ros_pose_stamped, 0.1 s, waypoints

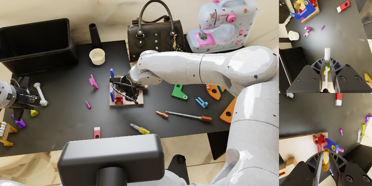R 487 25 83, 21 48 -85, 1 87 50, 14. L 409 327 151, 37 -17 -91, -88 25 -40, 14. Camera 0 -27 856, 51 -4 -86, -7 -100 0
right_pose: {position: {x: 0.4867, y: 0.0246, z: 0.0835}, orientation: {x: 0.031, y: 0.961, z: 0.255, w: 0.101}}
right_gripper: {position: 0.0142}
left_pose: {position: {x: 0.4092, y: 0.3266, z: 0.1515}, orientation: {x: -0.583, y: 0.786, z: -0.182, w: 0.099}}
left_gripper: {position: 0.0139}

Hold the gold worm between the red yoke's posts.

right_pose: {position: {x: 0.4845, y: 0.0262, z: 0.0769}, orientation: {x: 0.031, y: 0.961, z: 0.255, w: 0.101}}
right_gripper: {position: 0.0000}
left_pose: {position: {x: 0.4094, y: 0.3265, z: 0.1517}, orientation: {x: -0.582, y: 0.788, z: -0.176, w: 0.096}}
left_gripper: {position: 0.0000}
